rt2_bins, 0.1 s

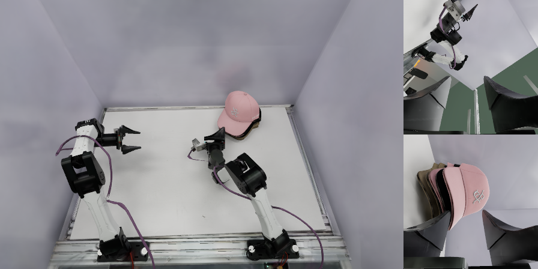R 523 -127 100, 99 -7 8, -7 9 99, 60. L 415 262 206, 21 -94 -25, 72 -2 69, 59. Camera -92 -18 985, 56 0 -83, -2 -100 -1

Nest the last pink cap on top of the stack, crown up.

0 126 129 135 127 129 129 83 128 128 128 128 128 128 82
